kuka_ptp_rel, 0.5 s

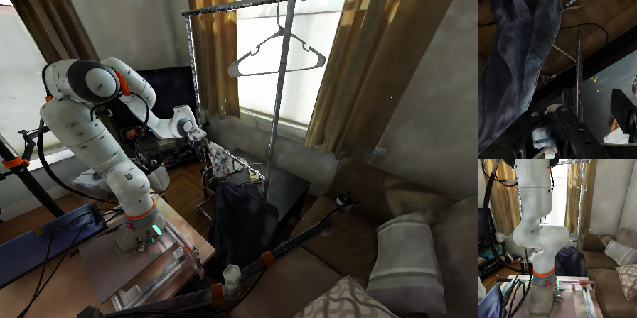R joints 1 -12 15 -155 -13 149 65, 419 95 452, 15 -13 -98, 62 79 -2, 39. Camera -76 -652 1068, 61 55 -57, 67 -74 0

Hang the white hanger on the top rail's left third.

PTP_REL {A1 0.46, A2 -15.39, A3 -6.33, A4 3.49, A5 0.31, A6 -16.61, A7 -8.98}
GRIP(56.1)
